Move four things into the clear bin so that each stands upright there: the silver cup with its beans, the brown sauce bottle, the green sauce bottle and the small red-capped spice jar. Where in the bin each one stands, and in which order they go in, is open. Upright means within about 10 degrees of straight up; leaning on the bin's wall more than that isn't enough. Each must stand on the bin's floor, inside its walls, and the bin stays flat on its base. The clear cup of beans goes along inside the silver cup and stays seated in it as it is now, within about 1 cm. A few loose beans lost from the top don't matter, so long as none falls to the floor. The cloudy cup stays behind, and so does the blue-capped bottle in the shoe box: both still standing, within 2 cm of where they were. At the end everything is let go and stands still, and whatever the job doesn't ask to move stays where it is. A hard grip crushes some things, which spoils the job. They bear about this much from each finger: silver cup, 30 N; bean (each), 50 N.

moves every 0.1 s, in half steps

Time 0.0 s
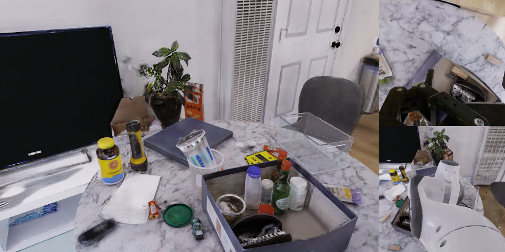C527 R608568364491596474445474421087e681467289

R487504505500504500476
R473510509502508498476
R440522522504524496478
R407532530507538491488
R385540536509554487500
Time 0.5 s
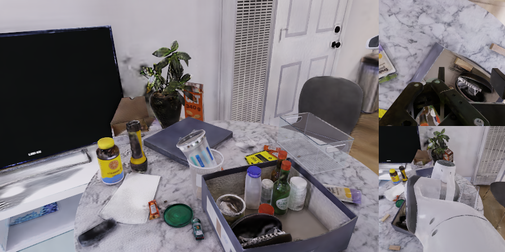C527 R603570366490597478438476425062e679466290

R374544542508564485500
R372542546508572483500
R375542550508574483500
R371544552508576483500
R367546552508576485500
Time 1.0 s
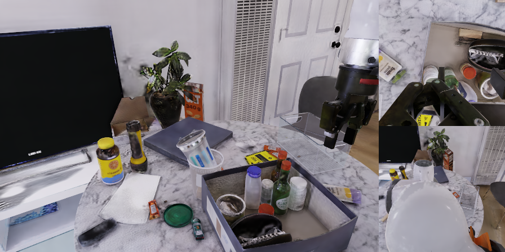C527 R580578373492599491409489460062e660461302

R367556554508576485500
R369566558508576485500
R383576557508568485500
R395582553508560485500
R418580545505542489500
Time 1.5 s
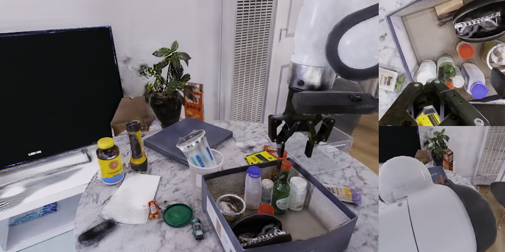C527 R560589379499600500400499501062e641461317

R438572537501524494500
R457558529500512498500
R471546525500506500500
R480532518
R484524516
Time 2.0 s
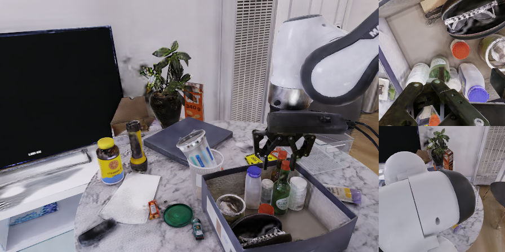C527 R554600382500600499400500508062e632465326

R487514513
R489508511
R489502511
R491500511
R491500511
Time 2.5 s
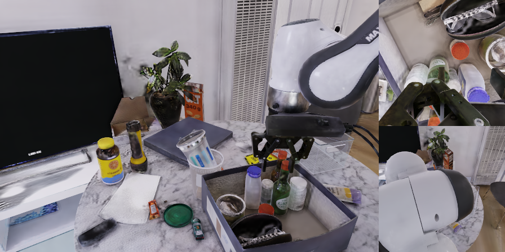C527 R554601382500600499400500508062e631465327

R491500511
R493500509
R494502505
R496502502
hold
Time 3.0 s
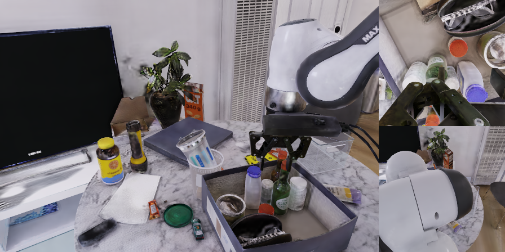C527 R553601383500600500400500509062e630466328

hold
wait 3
R496510500
R490524503
R486554503
R483582506
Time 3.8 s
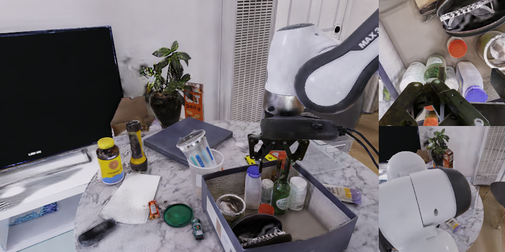C527 R552605384500600500400500509062e628467330

R484610504
R488626503
R490632503
R494632505
R495616507
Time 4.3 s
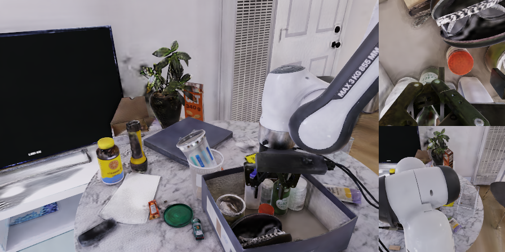C527 R551626383500600499400500509062e618476341

R495600509
R493576509
R495556511
R501538506
R506526501
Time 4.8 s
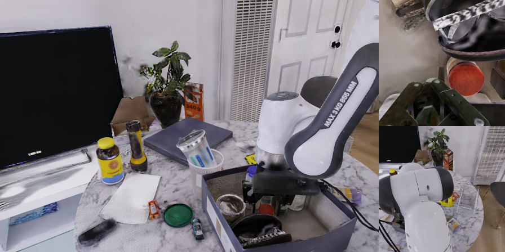C527 R551639383500600498400500509062e611484347

R508514501
R506506503
R506502503
R507500505
R507500505
R506500503
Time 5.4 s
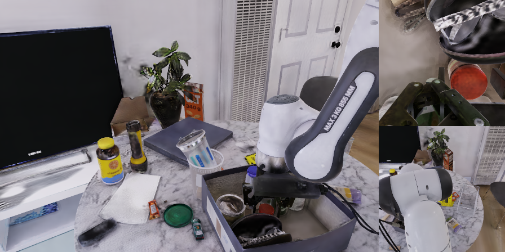C527 R551641383500600499400500509062e610485347

R504500502
hold
hold
R504500500
R504500500
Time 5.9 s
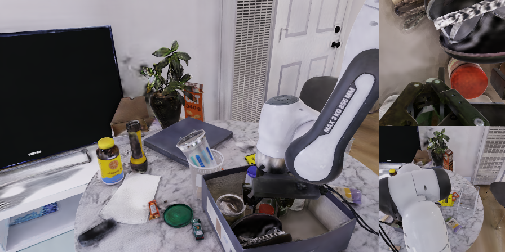C527 R551641383500600500400500509062e609485346

R504500500
hold
hold
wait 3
R500498500500500500464
R500498500500500500464
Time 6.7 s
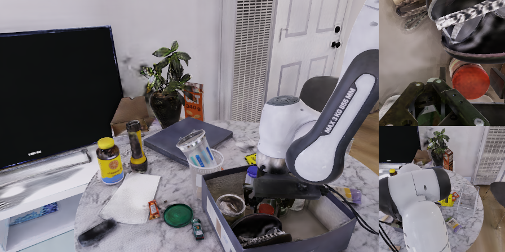C527 R551641383500600500400500509055e609485346

R500498500500500500466
R500498500500500500476
R500498500500500500484
R500498500500500500484
R500498500500500500484
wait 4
R500482500
R500464500
R502424498
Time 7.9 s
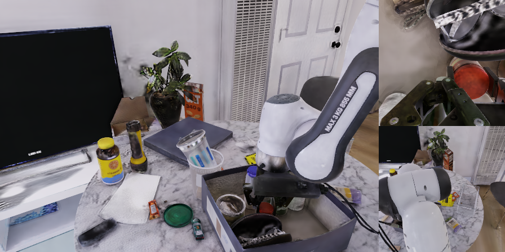C527 R551639384499600501400499509042e610483345

R504390496
R507348491
R511320489
R517304490
R523302493
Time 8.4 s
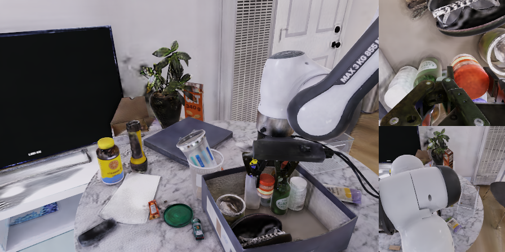C527 R550613386500600503401500510042e622471335

R540322514494502499490
R554344534494504499490
R574388571494518499490
R587422599492532501490
R596462625492544501490
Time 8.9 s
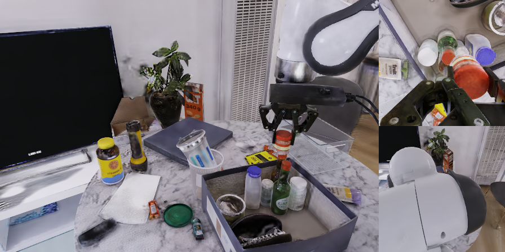C527 R562587398501600504403500522042e637463325

R595488637492550501490
R591502641492556501490
R584510642490562501490
R580514644490566501490
R576516649492568503490
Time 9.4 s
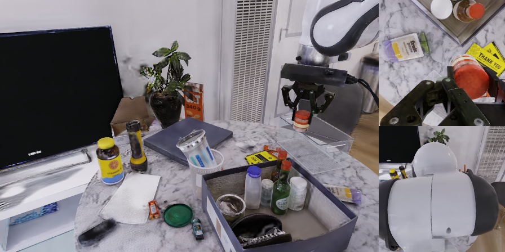C527 R584586425501600504418499557042e638465332

R577516653492570503490
R577516655492570503490
R577516657492566501490
R577516659492564501490
R575522661492558503490
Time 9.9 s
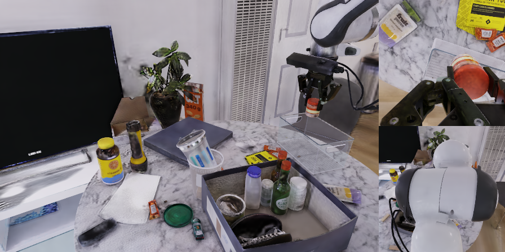C527 R604587452502600503449498586042e636471346

R574526661492554503490
R562542646492546503490
R550554631492540503490
R527566602494526503490
R510570577494514503490
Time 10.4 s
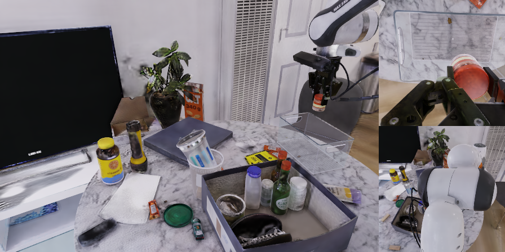C527 R619592472502600502472498596042e634482361

R495564551494506503490
R488556536494504505490
R483542526496502504490
R482532520496502504490
R482520518
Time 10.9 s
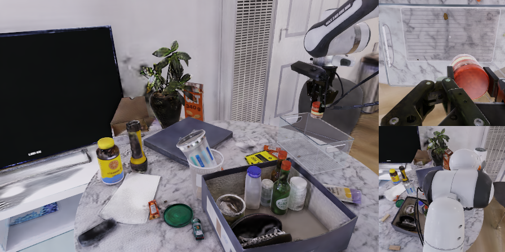C527 R620602477503600500475501597042e633489367

R482514518499500506490
R484510516499500506490
R484508516499500506490
R483508514
R483508514
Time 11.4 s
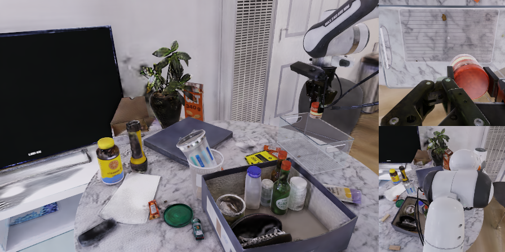C527 R620602478502600500476500597042e632490368

R485508512
R491508507
R496504502
hold
R502496496
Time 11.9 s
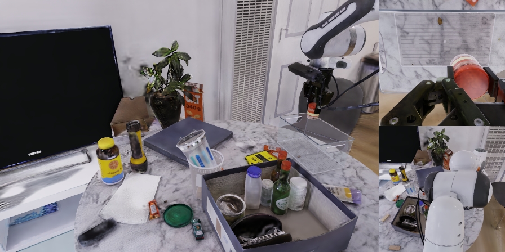C527 R618604480501600500475500597042e632492370

R502496496
R500496496
R500498496
R500498496
R500498496
R500498496
R500498496
R500498496
R500498496
R500498496
R500498496
R500498496
R500498496
hold
R500500496
R502500496
R502502496
hold
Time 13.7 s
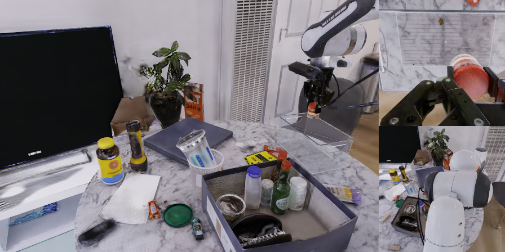C527 R618603479500600499475501597042e632492369

hold
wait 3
R503514508
R505528512
R512560517
R518590522502498500490
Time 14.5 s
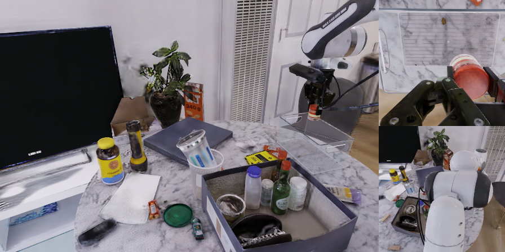C527 R619606478500600498475502597042e632493370

R519618524
R517636526
R511634525
R505626526
R499604528
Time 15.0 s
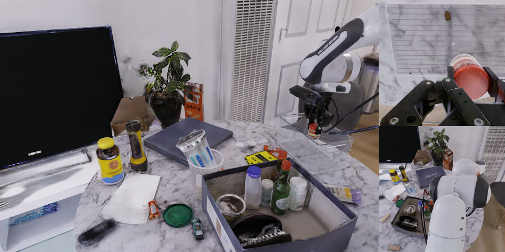C527 R622627478501600497475503597042e631502376

R495586533
R494566537506496501490
R494554539506496501490
R496544539
R496538537
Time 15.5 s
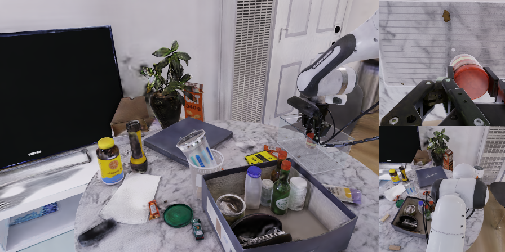C527 R622637478501600498474502597042e630509379

R496532535
R495530533
R497524530
R497520528
R497518528504498502535
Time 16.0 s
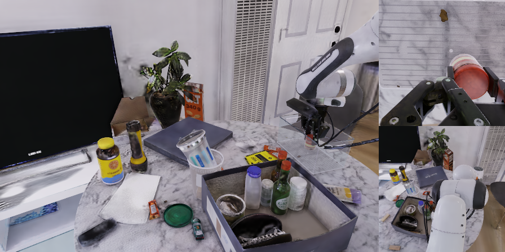C527 R622639479501600498474502597042e630511380

R497516526504498502535
R497516526504498502535
R498516522504500500526
R500514516502500500517
R499510510502500500508
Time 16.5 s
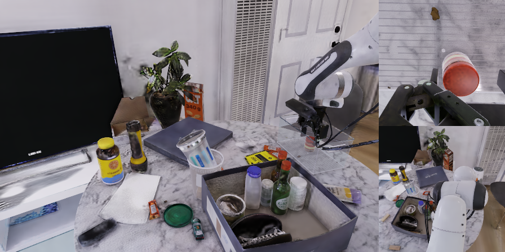C527 R621641482500600499474501596077e630514381

R500502504
hold
R500494498
R500494496
R502496496
R501496494
R501496494
R501496494
R501496494
R501496494
R501496494
R501496494
R501498494
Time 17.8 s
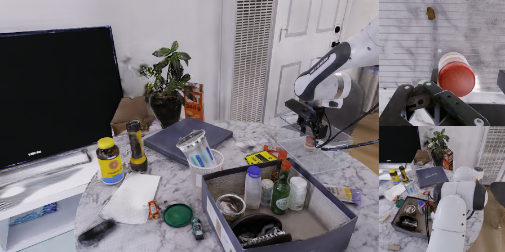C527 R621641483500600500474500596077e630514382

R501498494
R502500496
hold
hold
hold
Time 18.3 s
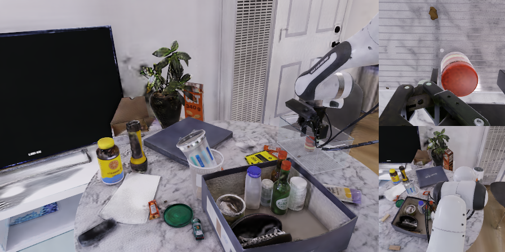C527 R622641483500600500474500597077e631513381

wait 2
R498484500
R498468500
R500430500
R502396498
R503358492496502500510
R503332488496504502510
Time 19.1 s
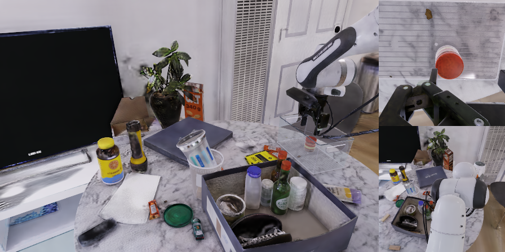C527 R621626485499600502474498597083e631506378

R500318480497510506508
R495316472495514509500
R473328455495522513500
R453340441496530517500
R421372416496534521500
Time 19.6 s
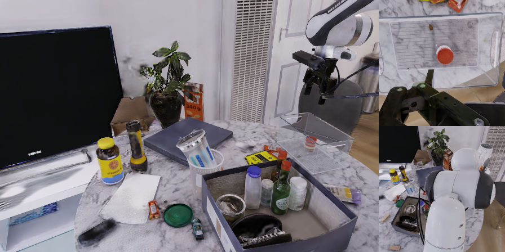C527 R616593482491600503482495598087e634489367

R399398398496538523500
R381434382496538521500
R374460377498538520500
R370482377500538520500
R370492377500536520500
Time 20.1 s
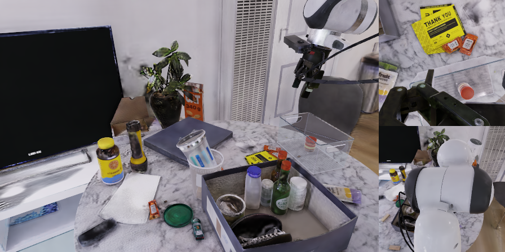C527 R591581463477597505502495600087e633475351

R370496379500536520500
R369492381502536520500
R369490385502536520500
R369488385502536520500
R369486387502534520500
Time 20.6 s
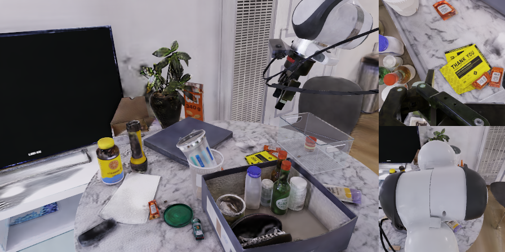C527 R565581440466593511521496598087e632469338

R368486391500534520500
R368486393500532520500
R366486396500530520500
R364488398502528518500
R363490400502528516500
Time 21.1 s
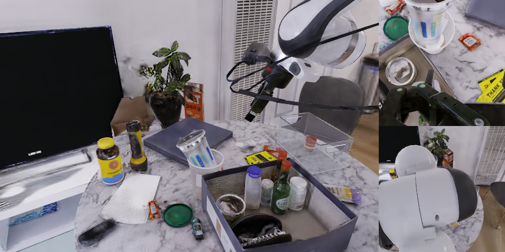C527 R539580419458589518536498593087e630466330

R375504419499524514500
R387518440499520510500
R411534475501514506500
R428548502500510502500
R442548520502508502500
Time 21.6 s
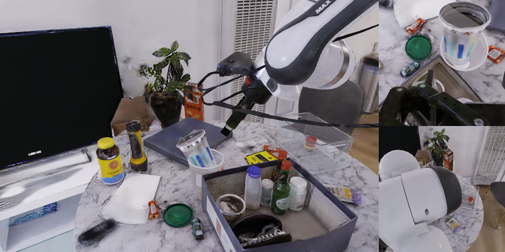C527 R524584406455587521543500590087e624468329

R445542530502506502500
R449532530500506502500
R453524527500506502500
R458514523500506504500
R462506520500506504500
